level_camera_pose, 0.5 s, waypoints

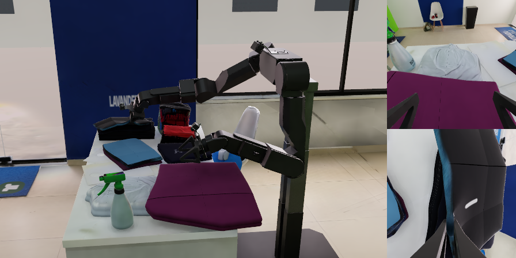R -333 735 2153, -46 81 37, -23 -51 83, 9. L -46 677 1563, -94 34 -8, -9 0 100, 99. Camera 853, 0 34 94, 100 0 0
R417684788454581537477449583009 L489669641406534492491500600099

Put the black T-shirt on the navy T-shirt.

R418691788460586531487461591000 L489670641406534492491500600099
